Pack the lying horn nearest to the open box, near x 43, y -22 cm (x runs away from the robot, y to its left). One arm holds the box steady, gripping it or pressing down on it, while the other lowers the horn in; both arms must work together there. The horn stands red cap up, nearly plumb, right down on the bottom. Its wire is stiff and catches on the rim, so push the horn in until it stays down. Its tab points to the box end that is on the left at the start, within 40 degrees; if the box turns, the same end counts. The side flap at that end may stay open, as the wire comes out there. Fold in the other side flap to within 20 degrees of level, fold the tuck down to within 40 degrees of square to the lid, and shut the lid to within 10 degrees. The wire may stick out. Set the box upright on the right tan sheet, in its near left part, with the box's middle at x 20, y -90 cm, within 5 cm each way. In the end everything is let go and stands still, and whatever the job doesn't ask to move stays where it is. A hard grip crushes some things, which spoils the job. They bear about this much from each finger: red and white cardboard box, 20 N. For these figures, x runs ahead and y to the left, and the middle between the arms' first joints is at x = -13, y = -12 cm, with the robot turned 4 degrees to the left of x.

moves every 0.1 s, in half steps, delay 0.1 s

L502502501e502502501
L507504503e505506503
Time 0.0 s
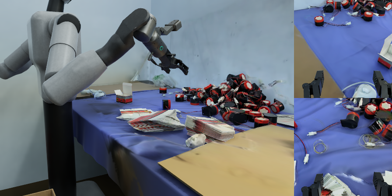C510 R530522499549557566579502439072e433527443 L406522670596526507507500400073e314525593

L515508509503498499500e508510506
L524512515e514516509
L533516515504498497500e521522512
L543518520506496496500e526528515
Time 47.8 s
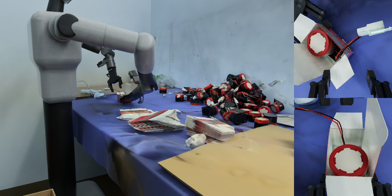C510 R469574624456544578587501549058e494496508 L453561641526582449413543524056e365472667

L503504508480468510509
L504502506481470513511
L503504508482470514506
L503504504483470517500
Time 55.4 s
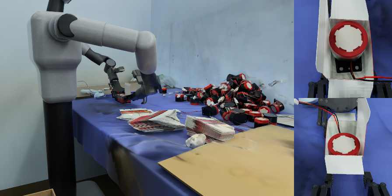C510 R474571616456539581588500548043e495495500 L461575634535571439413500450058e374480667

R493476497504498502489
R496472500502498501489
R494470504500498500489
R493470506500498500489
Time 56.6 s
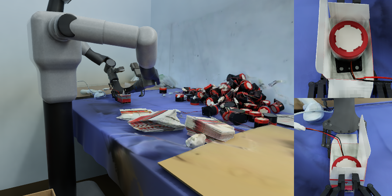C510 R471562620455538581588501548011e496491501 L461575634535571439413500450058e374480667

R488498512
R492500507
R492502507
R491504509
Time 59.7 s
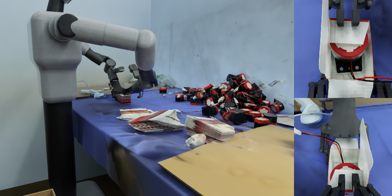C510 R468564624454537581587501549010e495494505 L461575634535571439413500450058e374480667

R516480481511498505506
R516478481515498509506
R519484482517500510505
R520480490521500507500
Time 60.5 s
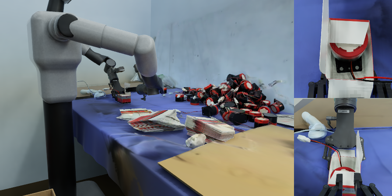C510 R473556619450515585586496551017e494500500 L461575634535571439413500450058e374480667

R515474511521498497500
R510478516521500497500
R506476520521500499500
R502484514512500499500
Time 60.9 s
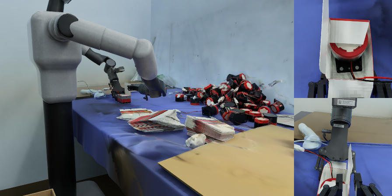C510 R475551621449503586585486551017e493503501 L461575634535571439413500450058e374480667

R502492510
R501496507
R498496508
R498496508
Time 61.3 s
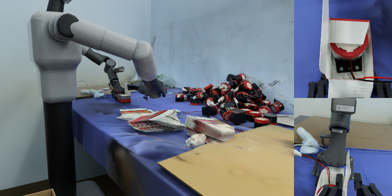C510 R475550623449500586585485550017e492504503 L461575634535571439413500450058e374480667

R498498508
R498498508
R498498508
R498498508
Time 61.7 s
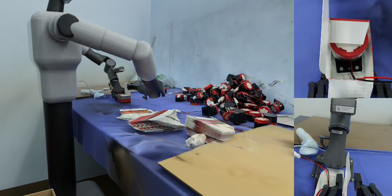C510 R474550624449500586585484550017e492504504 L461575634535571439413500450058e374480667

R498498508
R498498510
R499498506
hold
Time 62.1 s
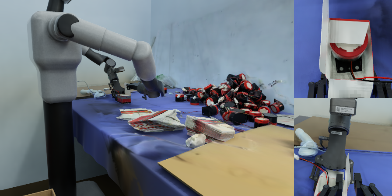C510 R473550626449500586585484550017e492505506 L461575634535571439413500450058e374480667

hold
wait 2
R500498500505500494500
R500500500508500488500
R500500500509500486494
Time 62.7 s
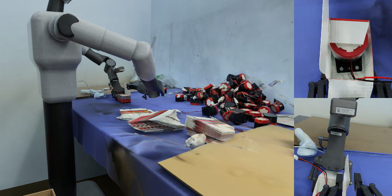C510 R474550626450500586585481549017e492505506 L461575634535571439413500450058e374480667

R500500500509498486494
R502498501511500481494
R501500503514500475500
R499498502516500470500
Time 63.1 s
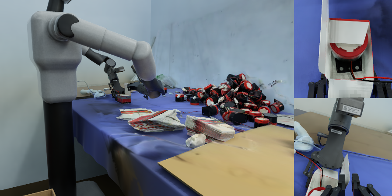C510 R474550626450500586581466547009e492504507 L461575634535571439413500450058e374480667

R499498502520500467500
R500498500520498467500
R502500501520498467500
R504500502520500467500e495516491
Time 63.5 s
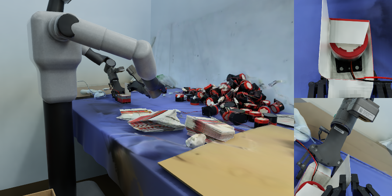C510 R474550626449500586570442542008e492504507 L461575634535571439413500450058e374480667

R504500502519502469500e493520486
R505500503519502469500
R505498503520500467500
R505498503522500468500
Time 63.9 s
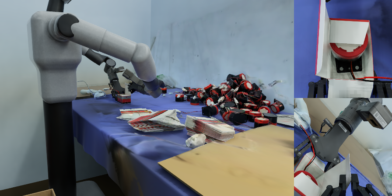C510 R474550626448501586553421532008e491507506 L461575634535571439413500450058e374480667

R506500501521502470500
R505502503519502469500
R504502500520502467500
R502500501520500467500
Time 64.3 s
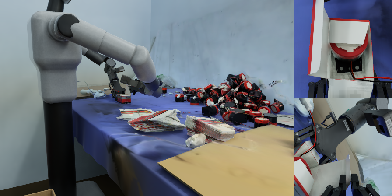C510 R474551627449501586531407520008e490509505 L461575634535571439413500450058e374480667

R502502501519500469500
R502500501512500484500
hold
hold
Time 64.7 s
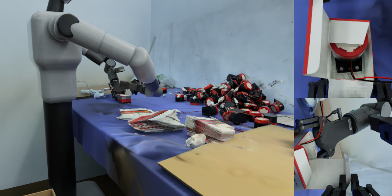C510 R475552627449500586516402510008e490510505 L461575634535571439413500450058e374480667

hold
hold
R491502496500500500518
R485508491500500500518
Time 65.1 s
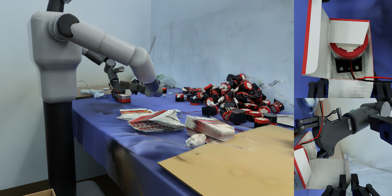C510 R475551627449500586516402509011e490510504 L461575634535571439413500450058e374480667

R488508492491502514517
R499504497482502525507
R502500501479502530508
R506498501478502532506
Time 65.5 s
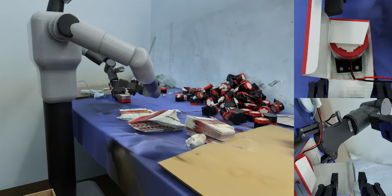C510 R473552626451501587528405517031e490510503 L461575634535571439413500450058e374480667

R504500500478502532508
R506500501479504530506
R504500502479502530508
R504500500478502532505
